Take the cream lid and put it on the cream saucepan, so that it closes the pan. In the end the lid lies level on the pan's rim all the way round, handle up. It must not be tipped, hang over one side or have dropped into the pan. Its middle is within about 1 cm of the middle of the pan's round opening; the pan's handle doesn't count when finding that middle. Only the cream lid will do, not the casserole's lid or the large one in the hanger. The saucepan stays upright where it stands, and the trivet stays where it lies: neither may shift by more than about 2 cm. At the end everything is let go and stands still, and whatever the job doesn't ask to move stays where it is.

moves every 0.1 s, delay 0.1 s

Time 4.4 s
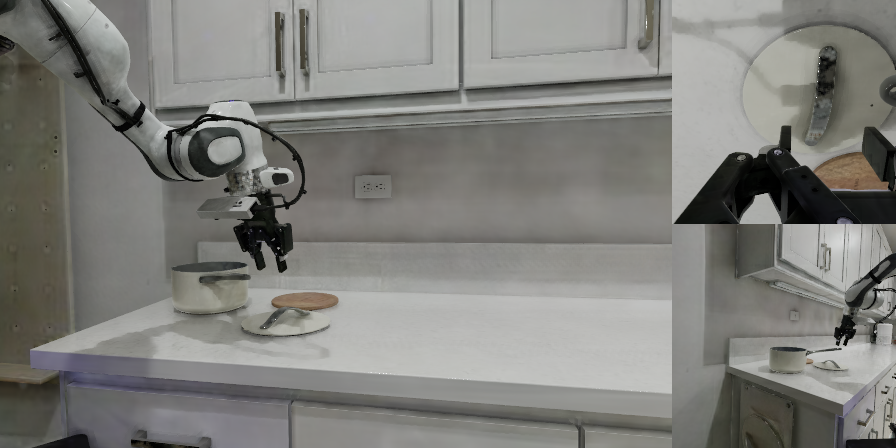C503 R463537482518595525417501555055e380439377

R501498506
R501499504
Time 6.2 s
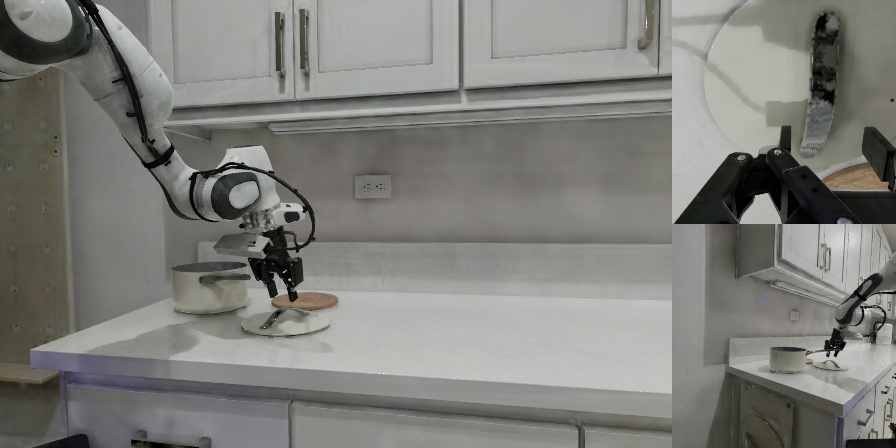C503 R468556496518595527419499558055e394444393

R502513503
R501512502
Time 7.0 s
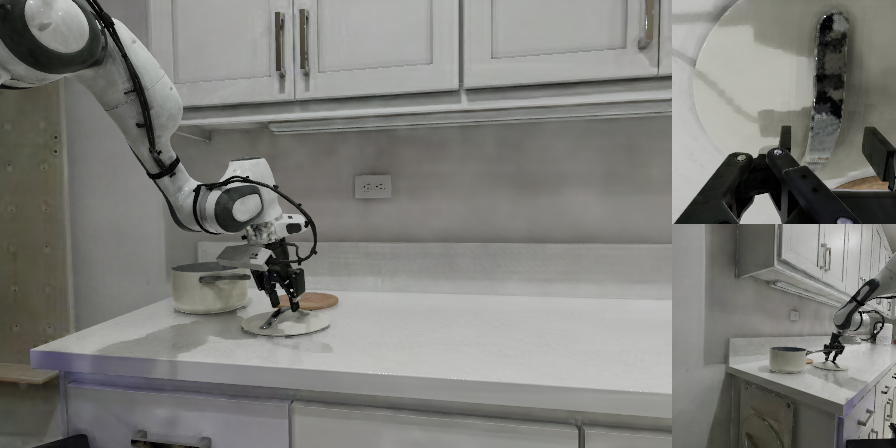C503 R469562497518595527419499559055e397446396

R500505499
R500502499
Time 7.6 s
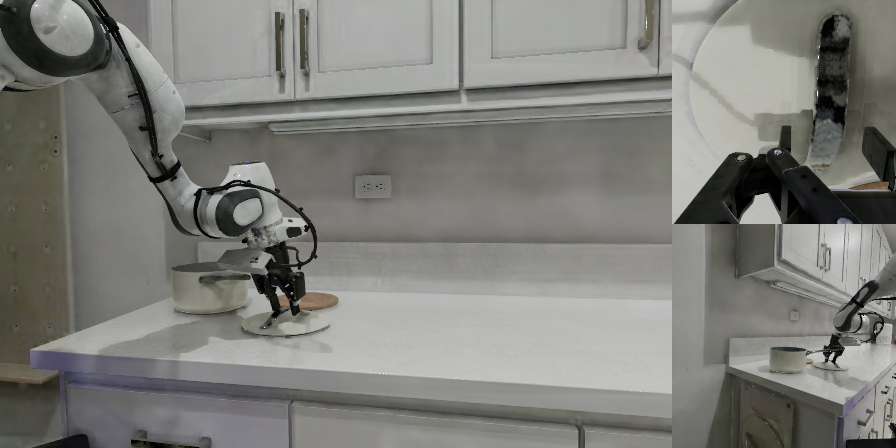C503 R469563497519595527419499559055e397446397

hold
hold
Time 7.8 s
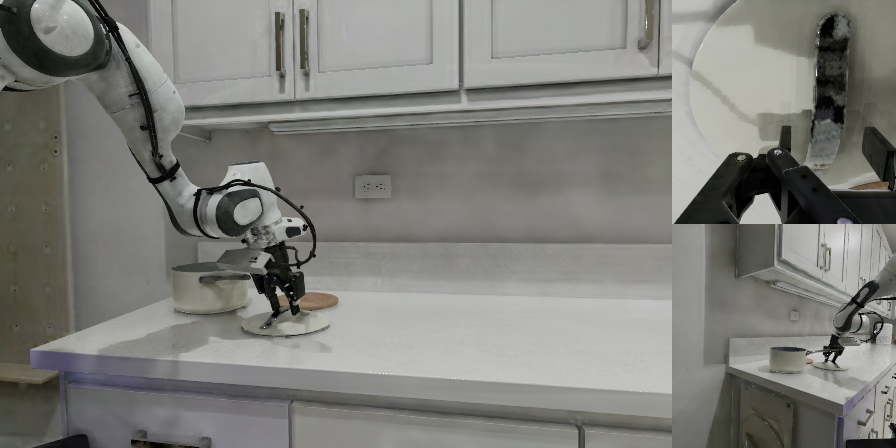C503 R468563497519595526419500559055e397446397

R500500498
R500500498
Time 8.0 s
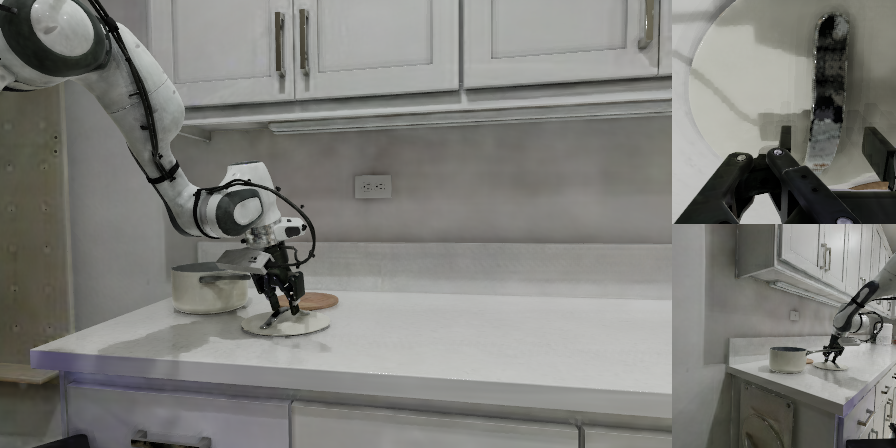C503 R468563497519595526420500559055e397446397

R500500498
hold
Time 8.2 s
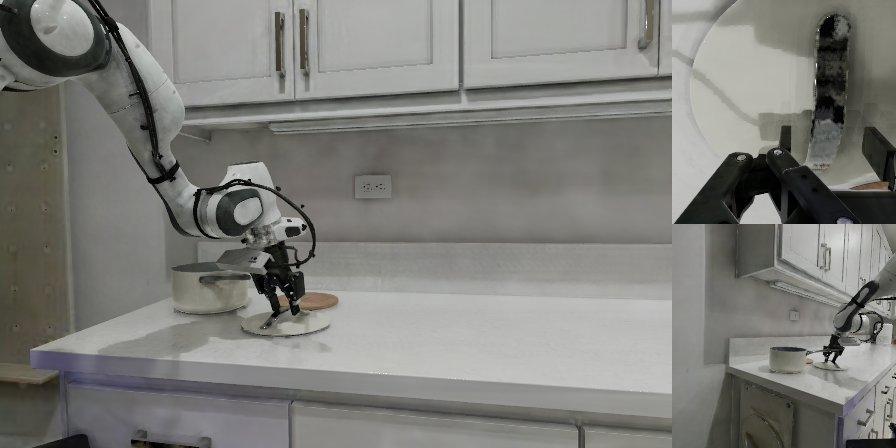C503 R469563497519595526420500560055e397446397

hold
hold
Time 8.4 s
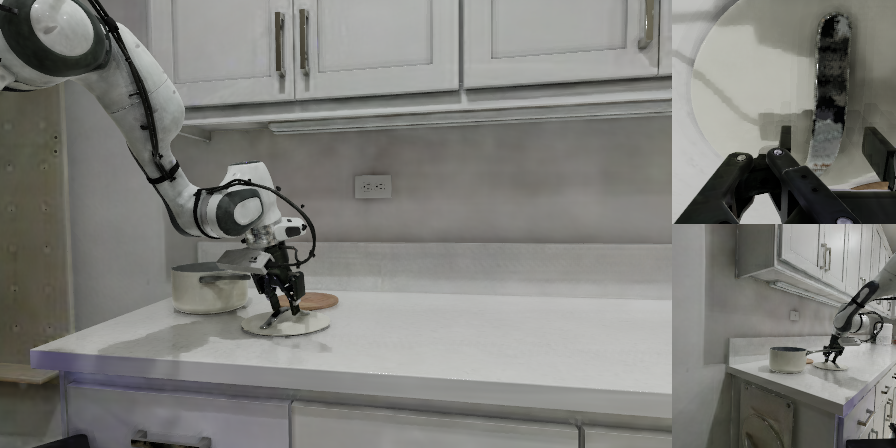C503 R469563497519595526420500560055e397446397

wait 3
R500499499500500500460
R500499499500500500460
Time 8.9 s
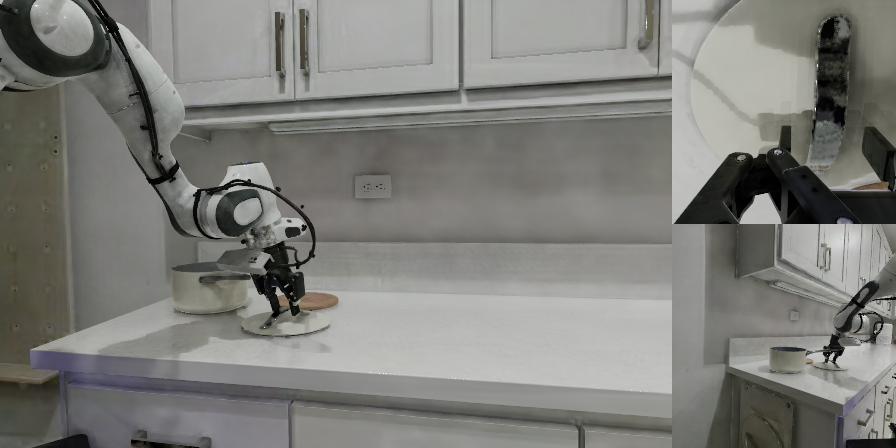C503 R469564497519595526420500560052e397446397

R500499499500500500460
R500499499500500500460
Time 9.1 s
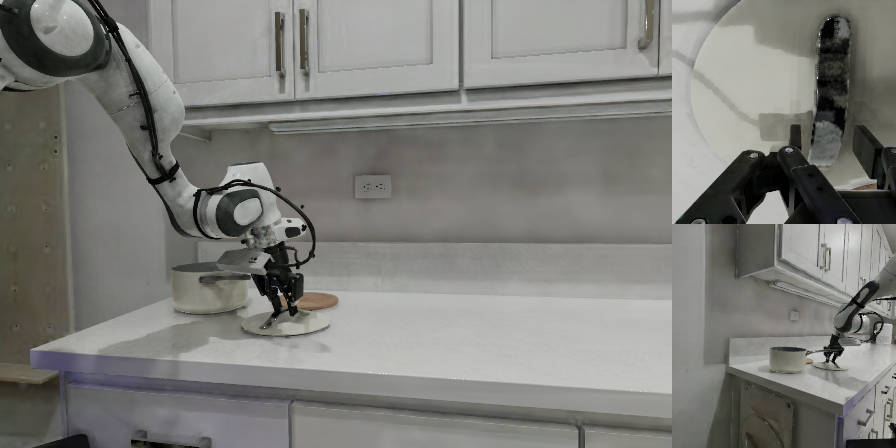C503 R469564497519595526420500560032e397446397

R499499499500500500469
R499499499500500500479
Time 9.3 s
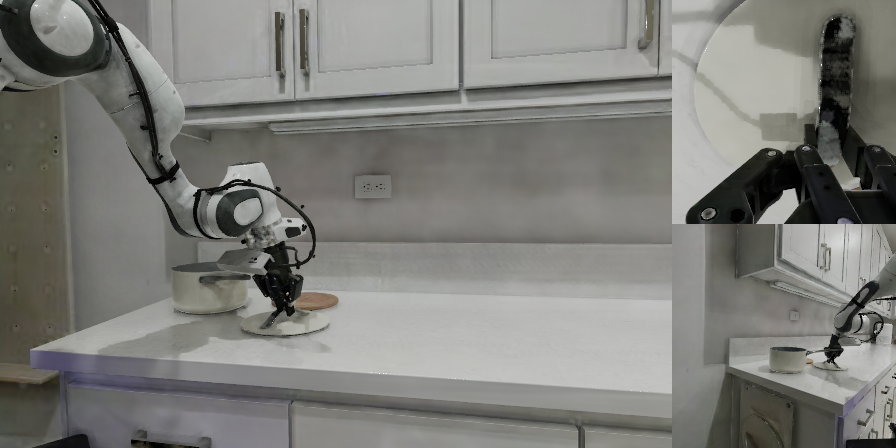C503 R469563497519595526420500560022e397446397

R499499499500500500479
R499499499500500500479
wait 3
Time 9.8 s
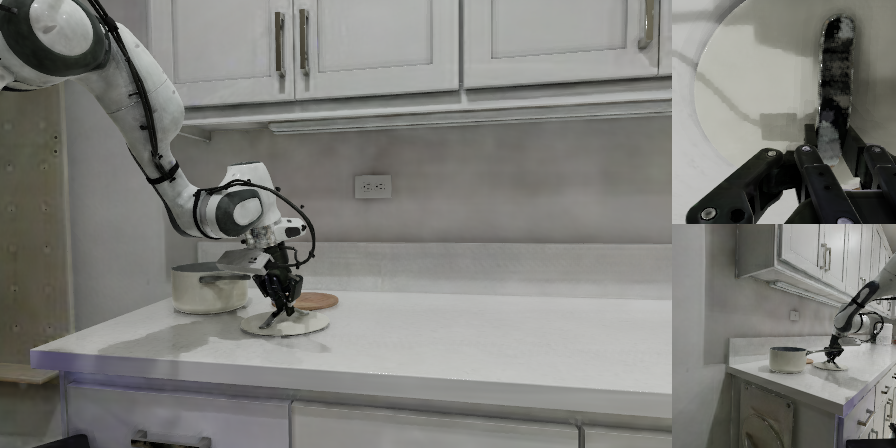C503 R469563497519595526420500560022e397446397

hold
R504488504
R508478507
R513457516
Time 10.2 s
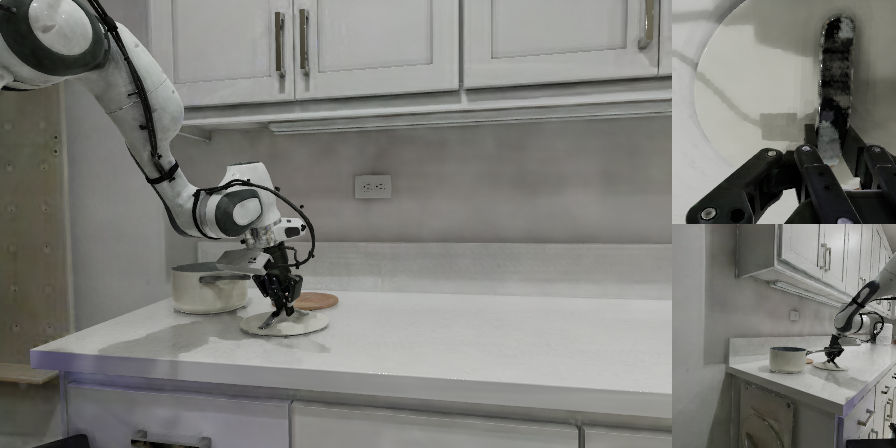C503 R469563497519595526420500560022e397446397

R517437524
R519424532499495500490
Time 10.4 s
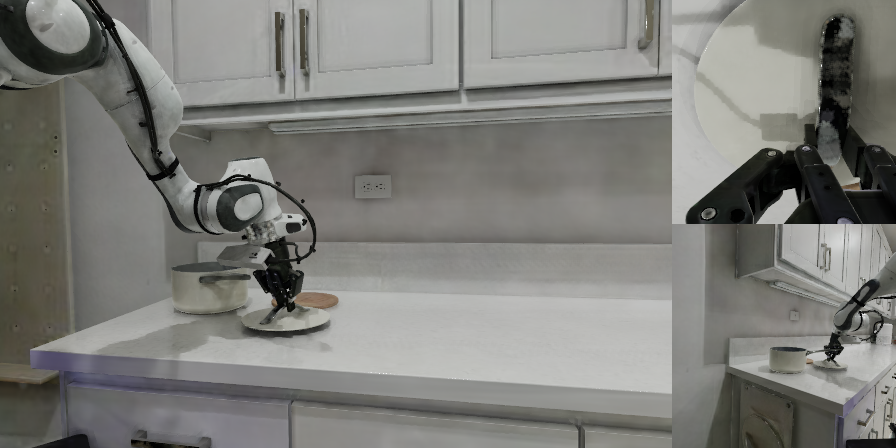C503 R470557498520595526420500560022e396446396

R518418536499490501490
R506421539498486502490
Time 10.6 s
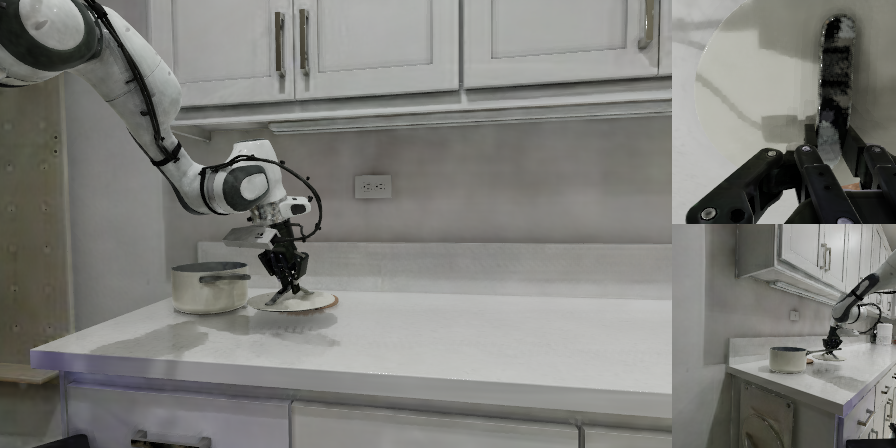C503 R473546502520595526419502558022e395445395

R496424541498484503490
R480443536498484503490
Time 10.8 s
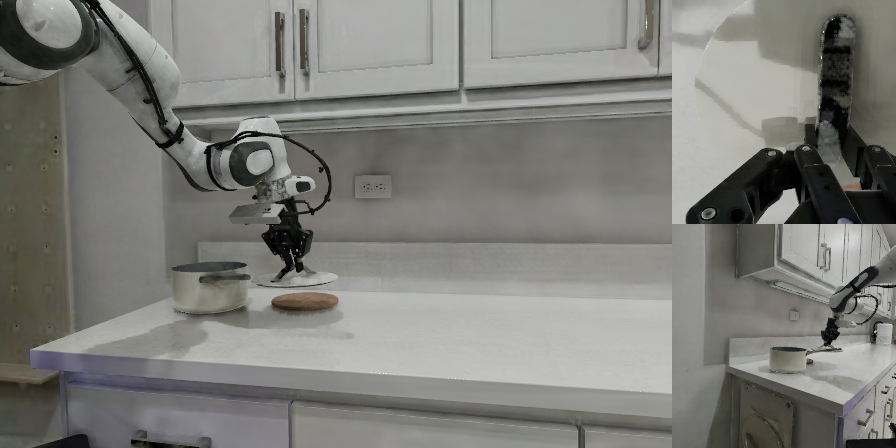C503 R473534506518595525415502553022e394445395

R468459531499485503490
R459473525499486503490
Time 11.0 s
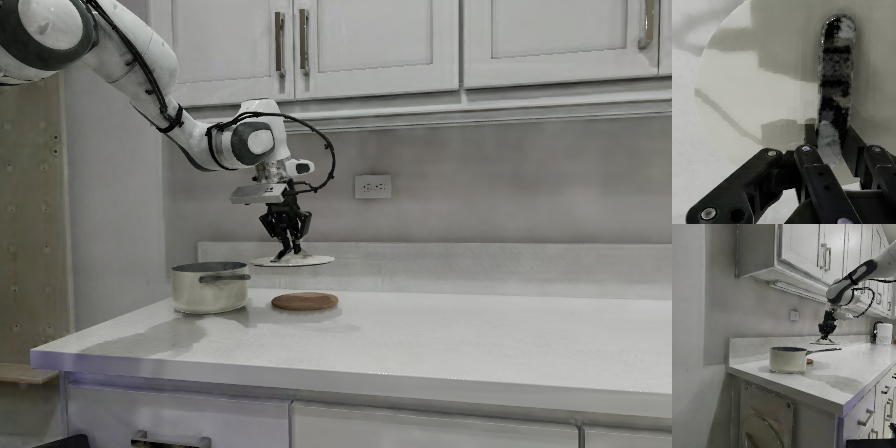C503 R470527511517595525412503547022e394445395

R468484517499489503490
R466490512499490503490
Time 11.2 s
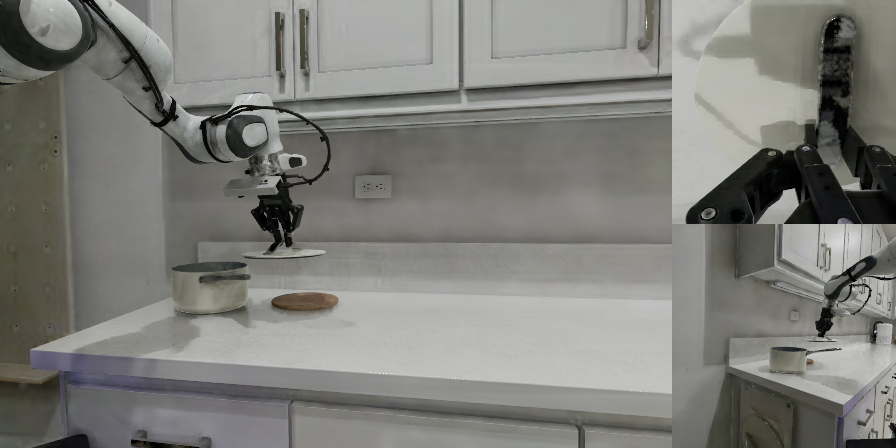C503 R463525513515596525410503543022e392445395

R464494508499489503490
R457496505499488503490
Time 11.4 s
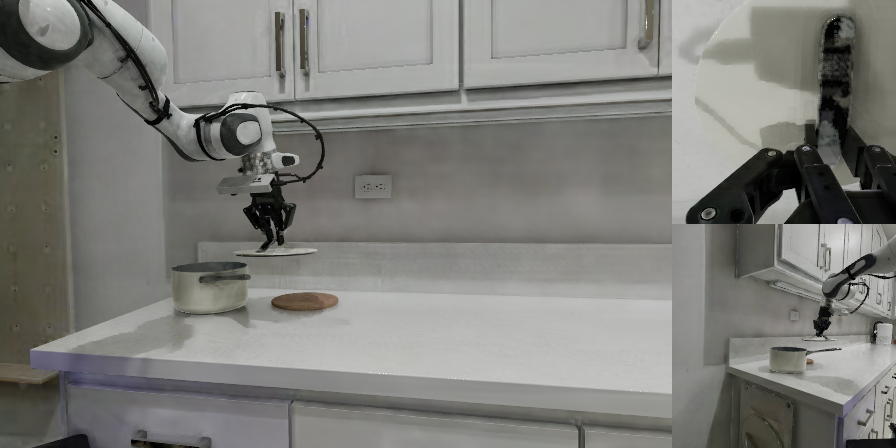C503 R459525515514596525408503540022e391444395

R463497503500490503490
R460498501500490503490
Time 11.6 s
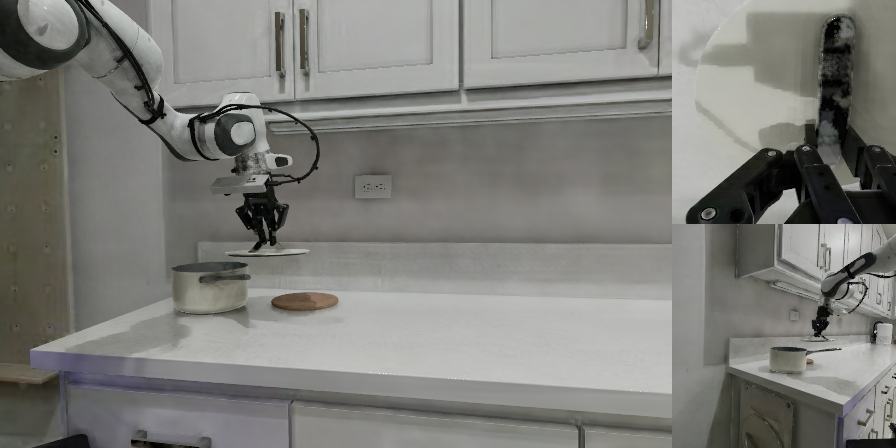C503 R453526516512596525406502535022e390444394

R458498500500490503490
R456499500499489503490
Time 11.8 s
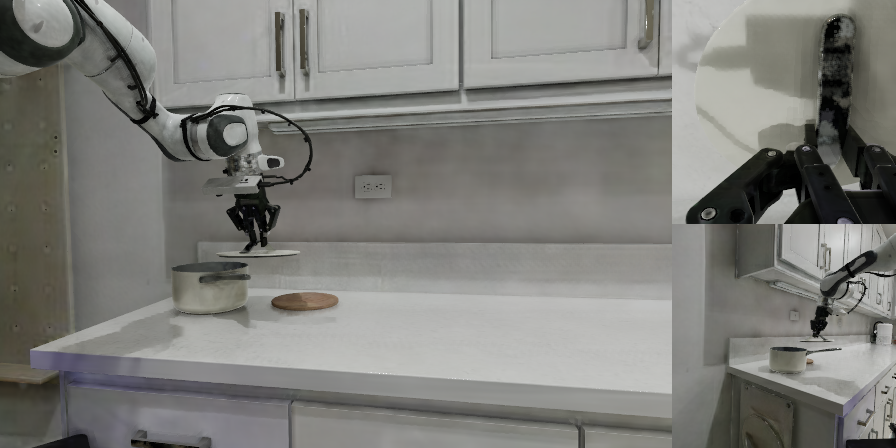C503 R448526515510596524405502532022e388443393

R463497501500491502490
R467497501500492502490
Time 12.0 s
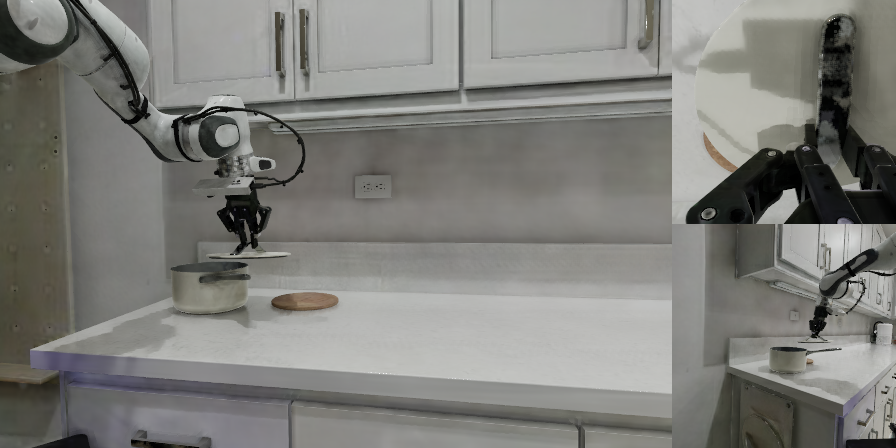C503 R442527516509597524404502528022e387443393

R472496500500493502490
R476496501501493502490
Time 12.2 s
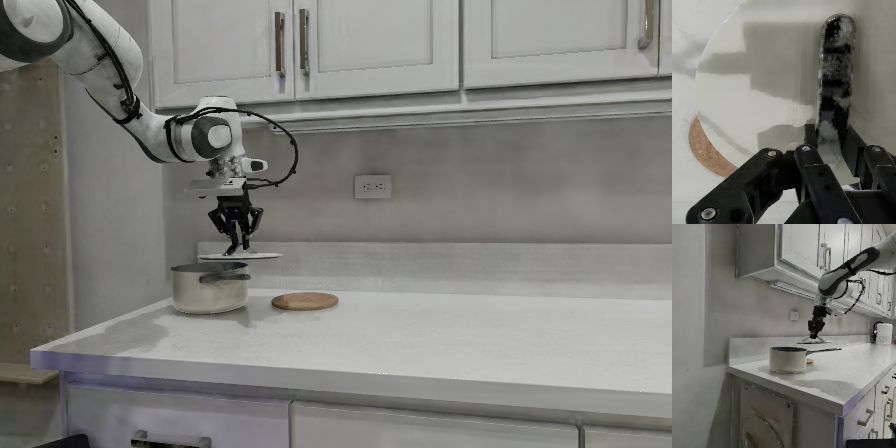C503 R438528515508597523403502526022e386442392

R478495501501493502490
R483494502501494502490
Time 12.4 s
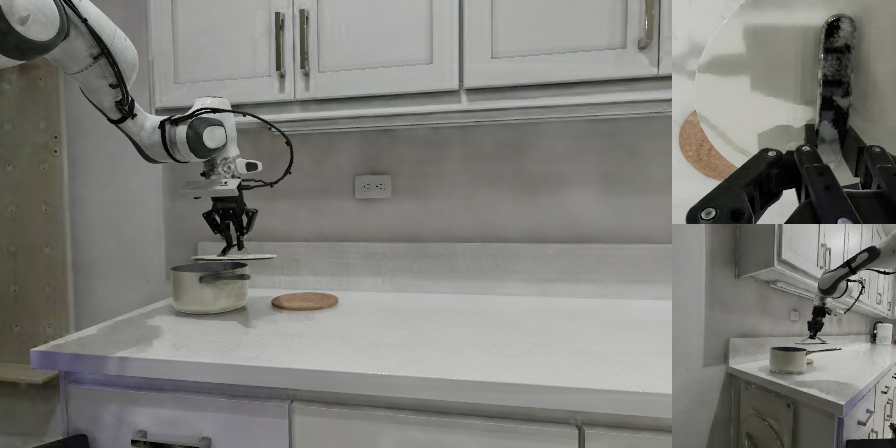C503 R435528515508597523403502524022e385442391

R486494503501496502490
R487494503502497502490
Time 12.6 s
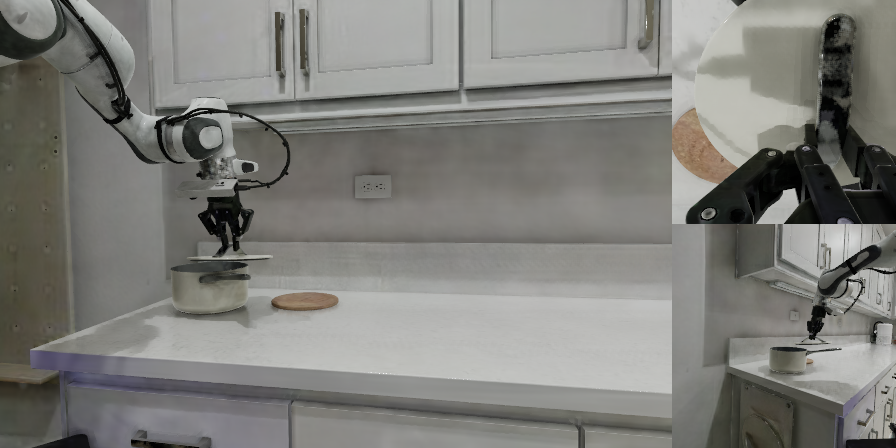C503 R433528515508597523403502523022e384442391

R487494503502497502490
R486494504502497502490
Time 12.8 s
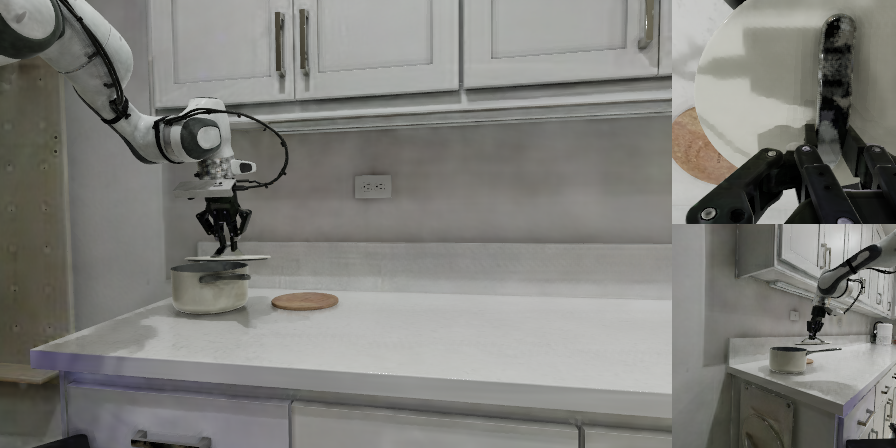C503 R432529515507597523402502522022e384442390

R486494505502498502490
R488493505502498502490
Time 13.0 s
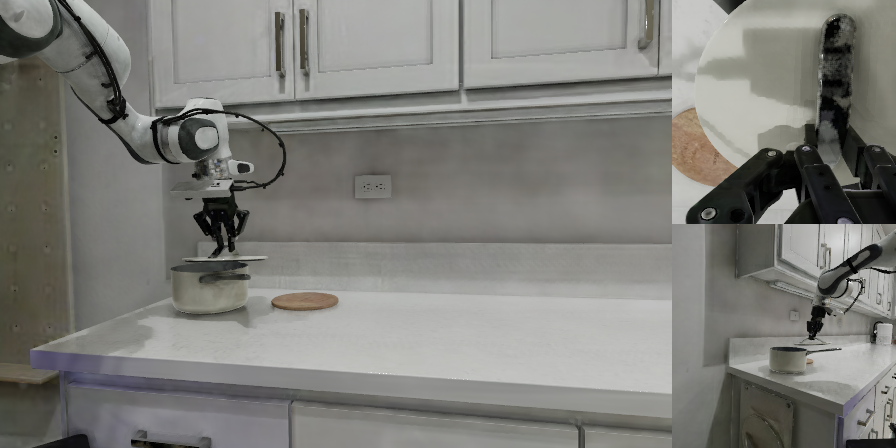C503 R430529515507597522402502521022e383442390

R491493505502499502490
R494493505502499502490
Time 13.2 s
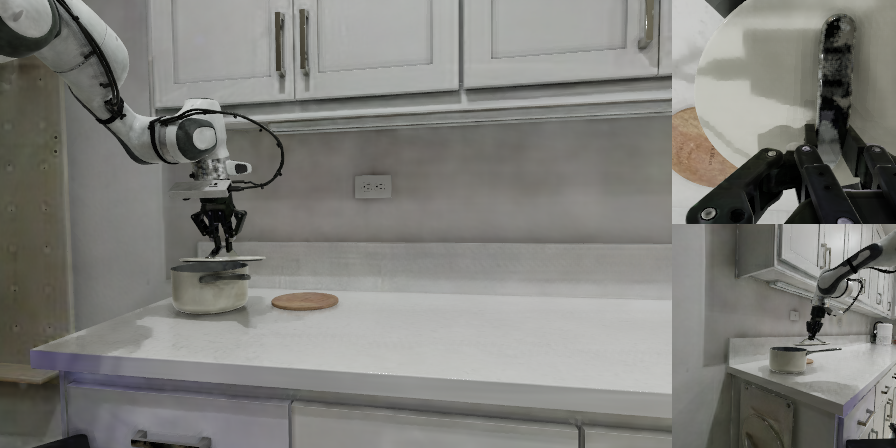C503 R429529515507597522402502520022e383442390

R496493506502499502490
R496492506502499502490
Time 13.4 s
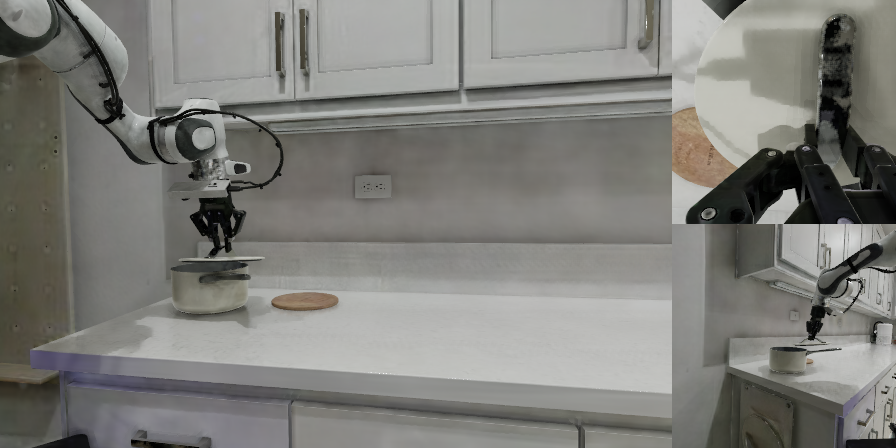C503 R429529515507597522402502520022e383442390

R496492506503499502490
R497493505
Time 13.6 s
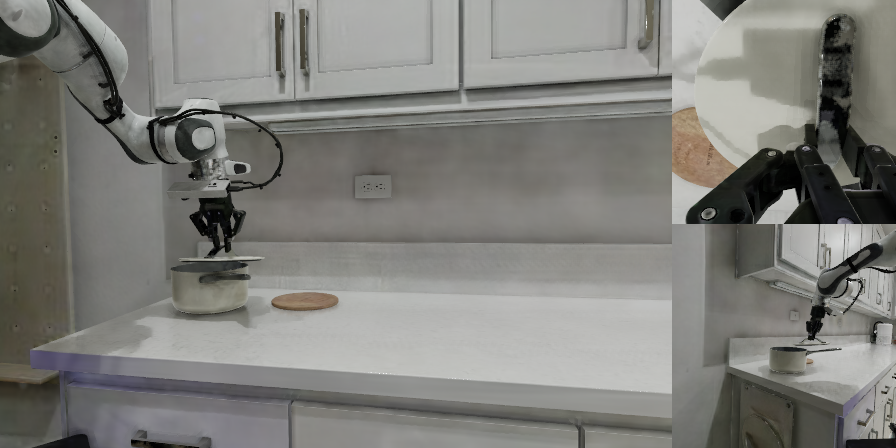C503 R428529515506597523402501521022e383441390

R499494505
R502496504
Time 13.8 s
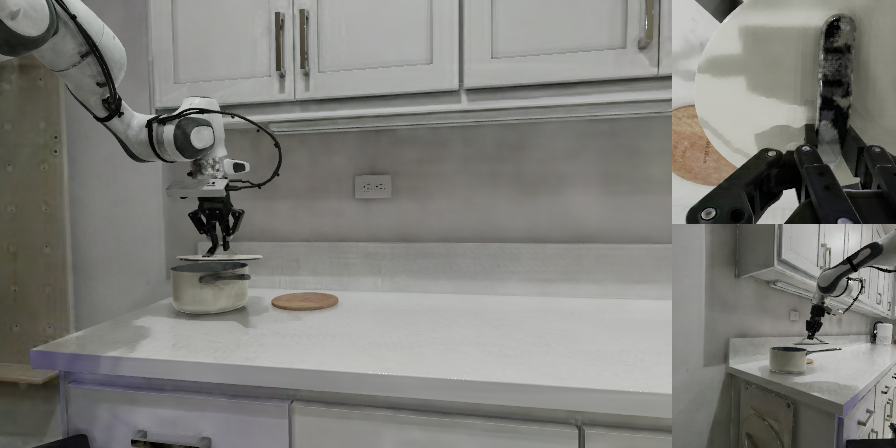C503 R427527515505597524402500521022e382441389

R503499503
R503500502
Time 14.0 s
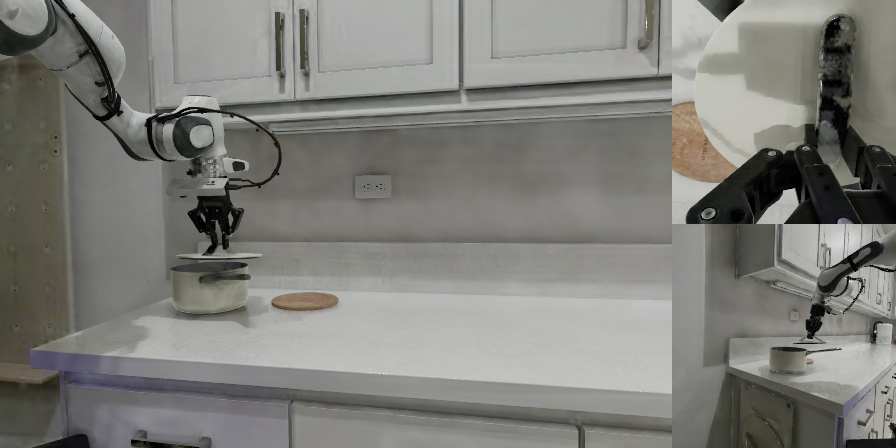C503 R427527516505597525402500520022e382441389

R502501502
R501501502
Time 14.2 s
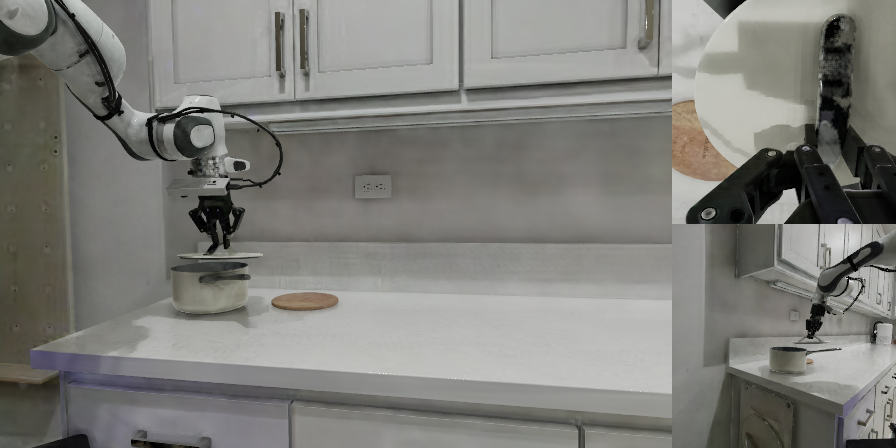C503 R428527516505597525402500520022e382441389

R500501502
R500501502
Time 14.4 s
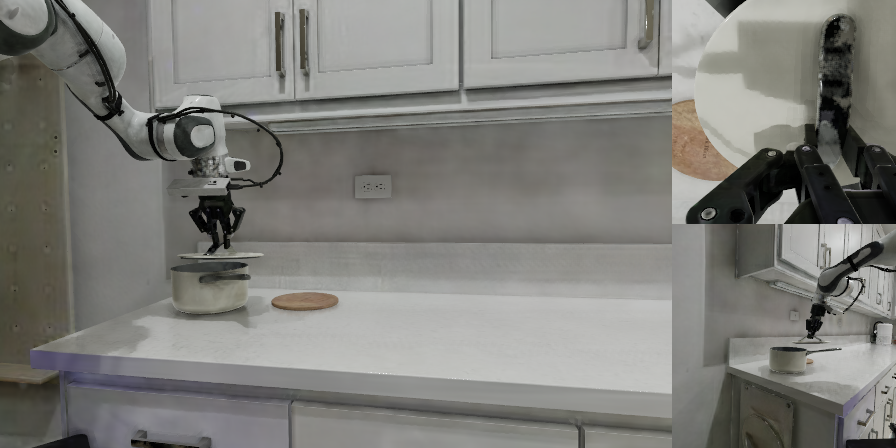C503 R428527516505597525402500520022e382441389

R500501502
R501501502
R501501502
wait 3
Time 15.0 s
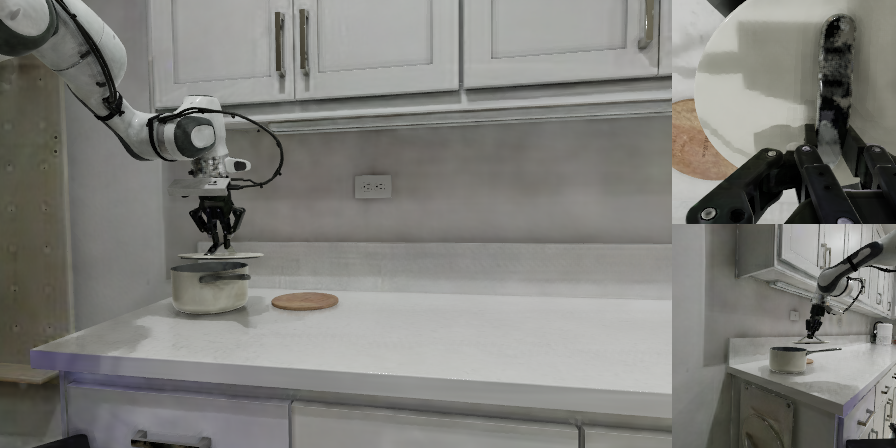C503 R428527516505597525402500520022e383441389

hold
hold
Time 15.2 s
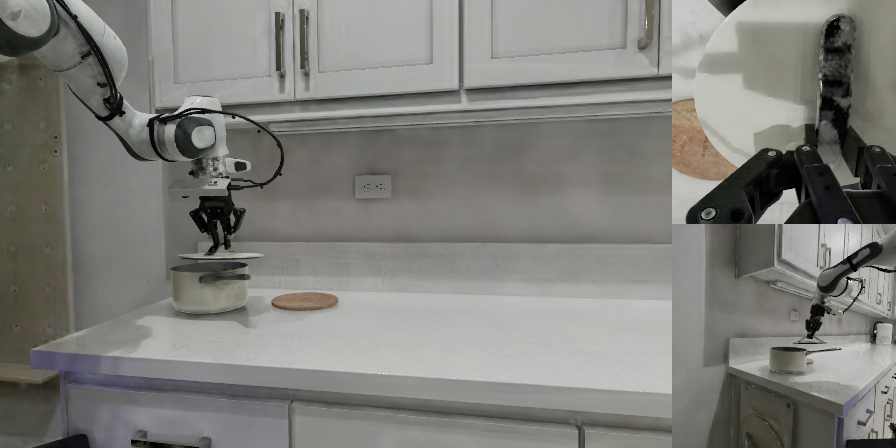C503 R428527516505597525402500519022e383442390

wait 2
R494501508
R488502518
R481503530
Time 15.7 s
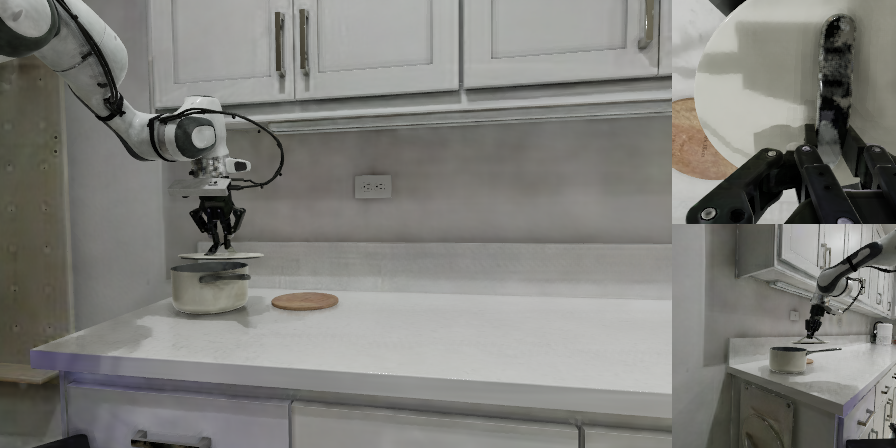C503 R427527517505597525402500519022e383442390

R476504539
R482504533
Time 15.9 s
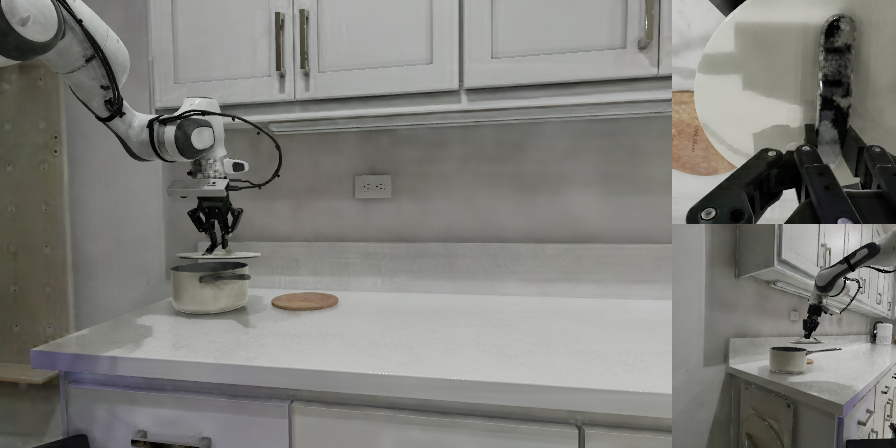C503 R424527522504597526402499518022e384443393

R482505534498503499490
R485505532498503499490
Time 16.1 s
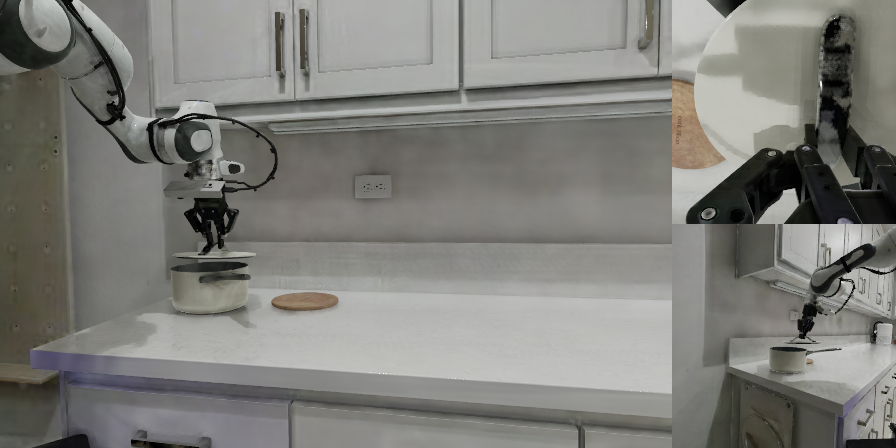C503 R421528527503596526402499518022e385444396

R487504527498503499490
R487506524498503499490
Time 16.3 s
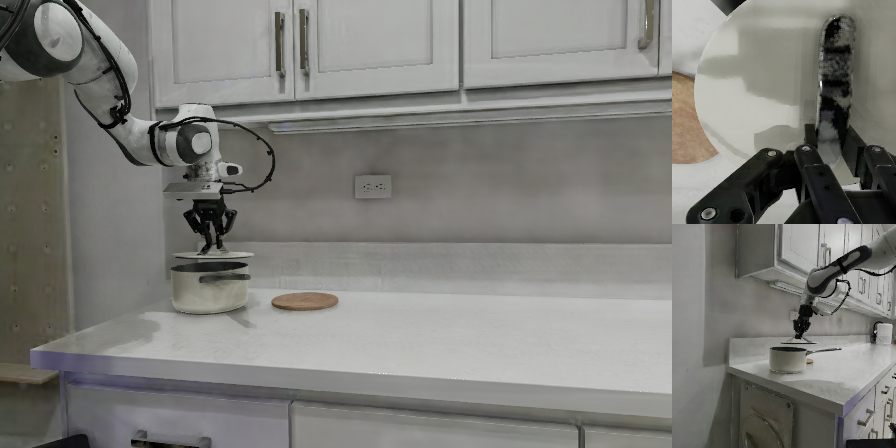C503 R419528532503596527402498518022e387445399

R488506519497502498490
R490506516497502498490
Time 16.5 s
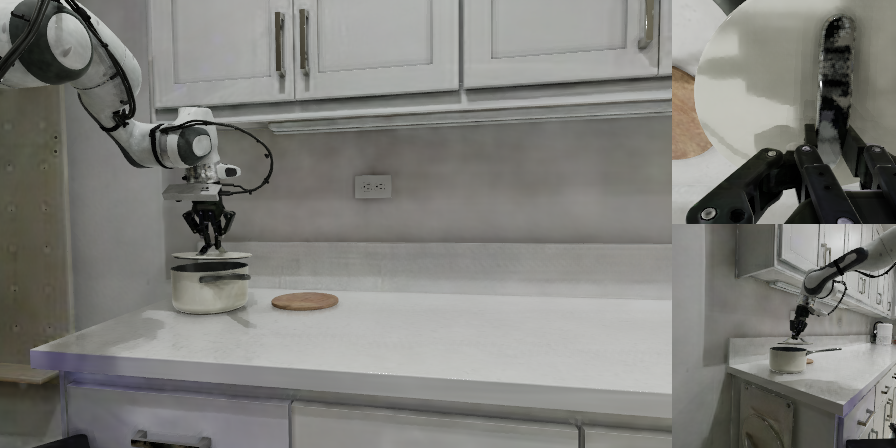C503 R417529535503596527402498518022e388446402

R490507512497502498490
R492507509497503499490
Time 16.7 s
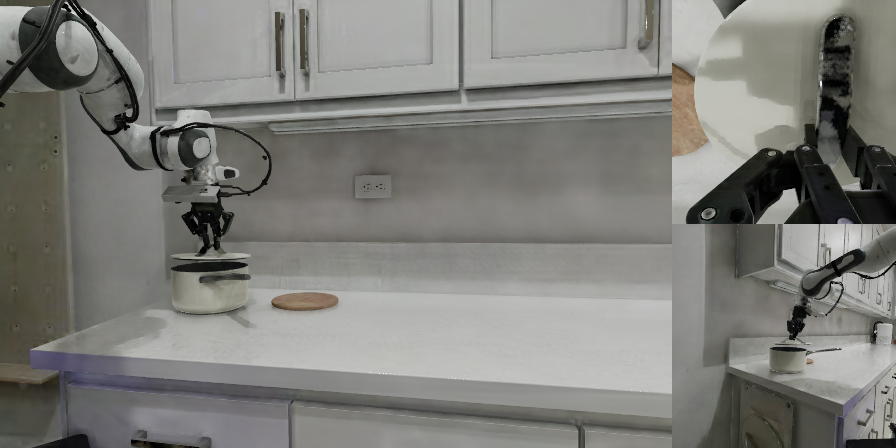C503 R416530538503596527402498518022e388447404

R493506507497503498490
R495505504497503498490
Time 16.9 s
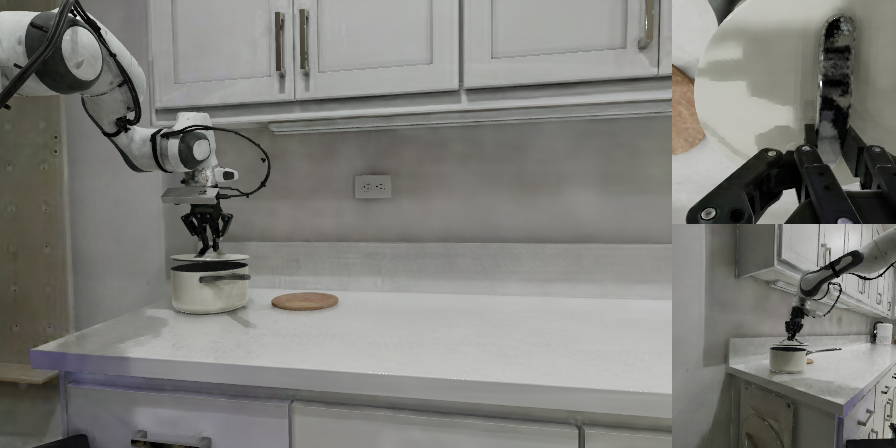C503 R415531539503596527402498518022e389448405

R496505504498502498490
R498506503498502498490
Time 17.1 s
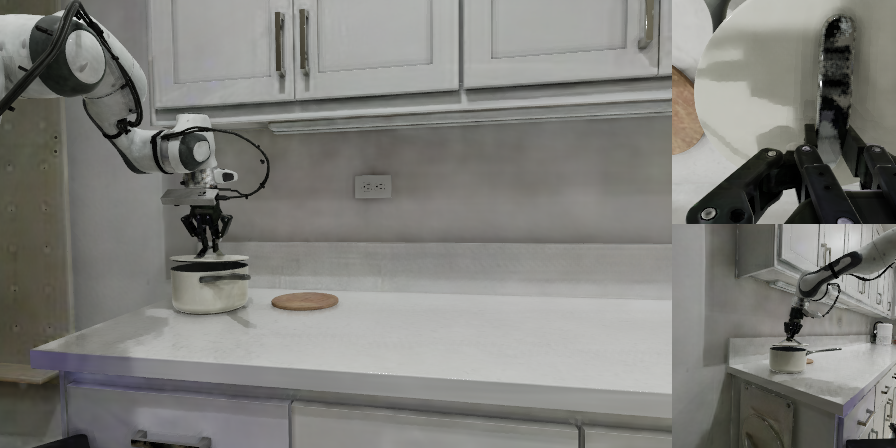C503 R414532540503596527402498518022e389448406

R499505502498502498490
R499505502498502498490
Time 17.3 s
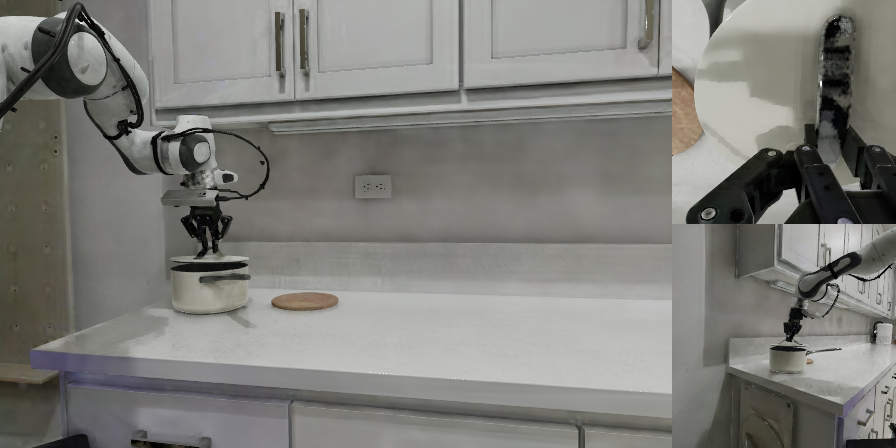C503 R414532540503596526402498518022e389449407

R499505502498502498490
R499503502498502498490
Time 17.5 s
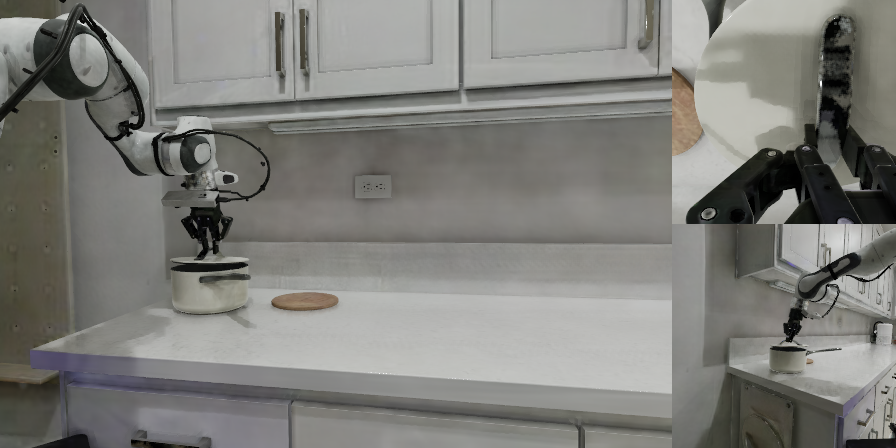C503 R414533540503596526402498518022e389449407

R498502501498502498490
R498502500498502498490
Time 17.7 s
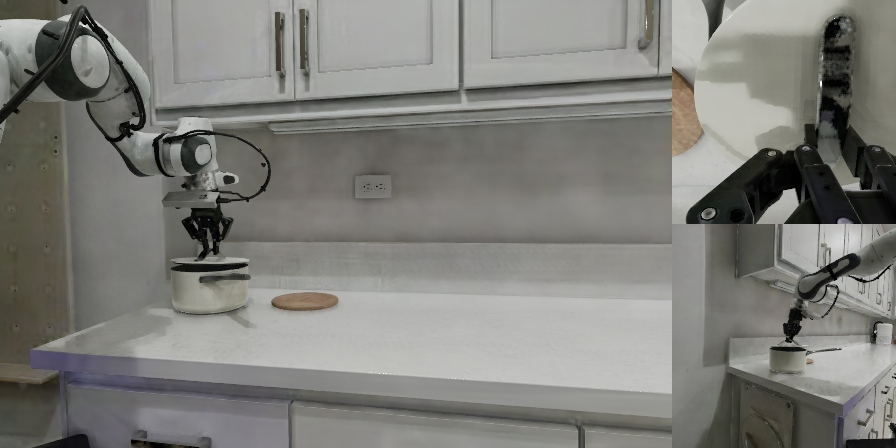C503 R415533541503597526402498518022e390449408

R498501499498502498490
R498501499498502498490
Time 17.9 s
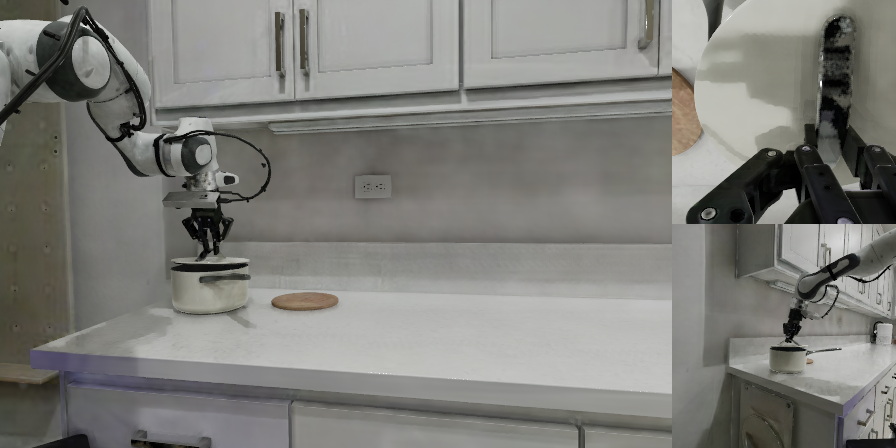C503 R415533541503597526402498518022e390449408

R498501499498502498490
R498501499
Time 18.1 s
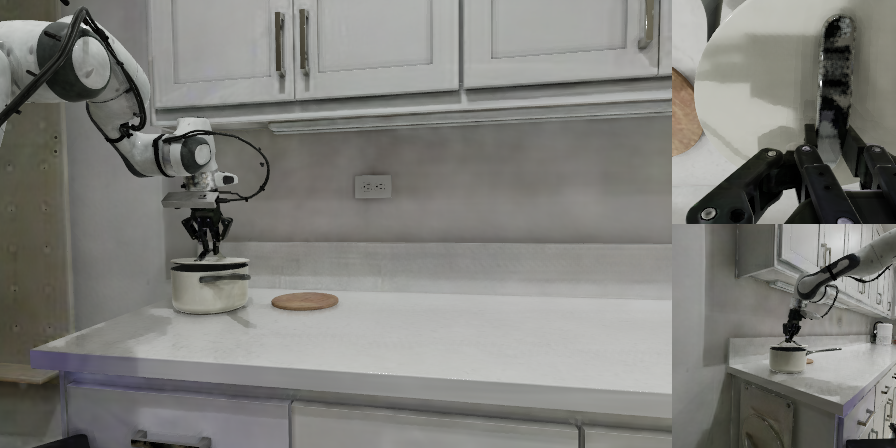C503 R414533541504597525402499519022e389449408

hold
R502500499
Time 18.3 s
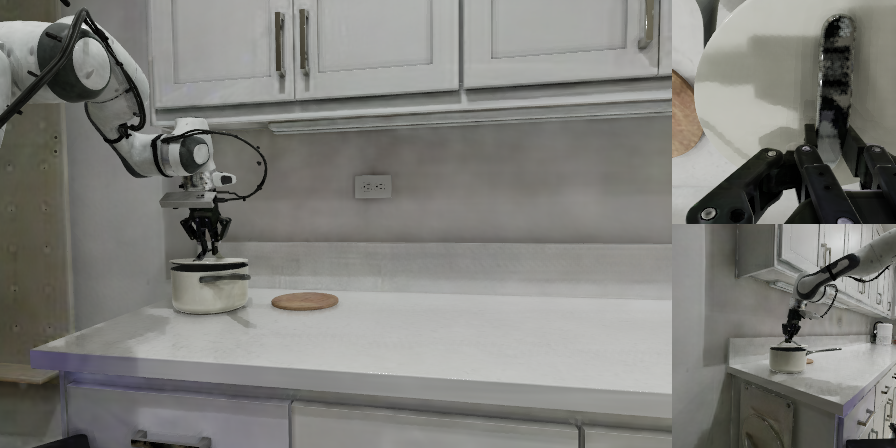C503 R413533541505597525402500520022e389449408

R503500499
R503500499
